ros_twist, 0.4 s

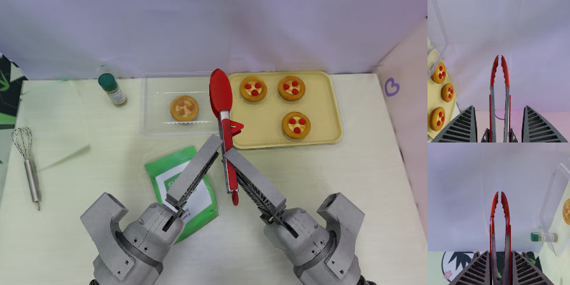R 458 -3 215, 79 61 0, 0 0 -100, 26. L 475 30 215, 78 -62 0, 0 0 100, 63. Camera 361 58 625, 30 -7 -95, -6 -100 6

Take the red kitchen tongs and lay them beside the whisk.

right_twist: {linear: {x: 0.000, y: 0.000, z: 0.000}, angular: {x: 0.00, y: 0.00, z: 0.00}}
right_gripper: {position: 0.000}
left_twist: {linear: {x: 0.049, y: -0.037, z: 0.002}, angular: {x: 0.00, y: 0.00, z: 0.00}}
left_gripper: {position: 0.064}
